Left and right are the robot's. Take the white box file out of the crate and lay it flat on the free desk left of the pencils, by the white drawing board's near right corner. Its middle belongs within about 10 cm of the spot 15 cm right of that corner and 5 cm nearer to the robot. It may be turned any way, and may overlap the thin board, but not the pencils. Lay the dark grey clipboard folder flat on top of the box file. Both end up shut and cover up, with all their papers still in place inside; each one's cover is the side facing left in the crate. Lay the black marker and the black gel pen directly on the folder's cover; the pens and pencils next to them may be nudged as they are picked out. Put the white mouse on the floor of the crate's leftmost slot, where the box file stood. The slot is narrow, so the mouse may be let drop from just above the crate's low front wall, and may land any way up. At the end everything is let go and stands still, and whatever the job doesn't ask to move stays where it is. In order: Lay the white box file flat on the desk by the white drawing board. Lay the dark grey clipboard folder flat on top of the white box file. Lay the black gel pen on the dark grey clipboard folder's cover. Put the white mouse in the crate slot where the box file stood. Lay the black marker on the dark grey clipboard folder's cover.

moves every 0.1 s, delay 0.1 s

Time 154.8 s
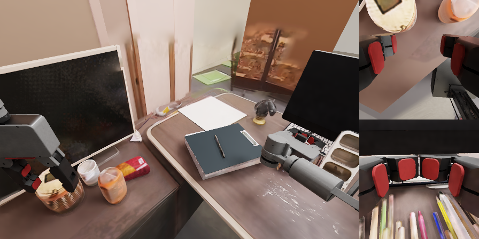C537 R669655415579526556557501418001e614603297 L390632333498600502600502498106e355571303 E500537

R498500498
R498500498
R498500499
R498501498
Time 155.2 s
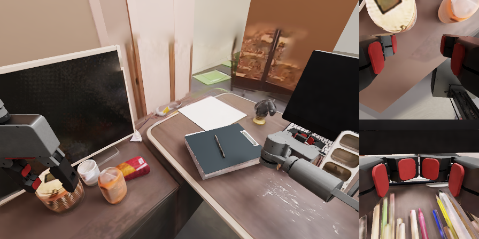C537 R669655415579526556557501418001e614603297 L390632333498600502600502498106e355571303 E500537

R498501498
R498501498
hold
hold
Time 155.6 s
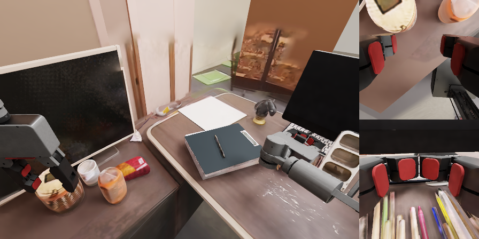C537 R668655414579526556557501418001e614603297 L390632333498600502600502498106e355571303 E500537

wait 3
R489493494498500503500
R478485488496500506500
R475481485494500508500
R471478485493499510500
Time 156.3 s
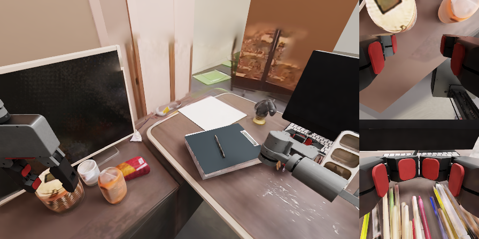C537 R661652410577533554558500418001e617602297 L390632333498600502600502498106e355571303 E500537

R469475483491499513500
R467473482489499515500
R466471482488500517500
R466471481488500518500
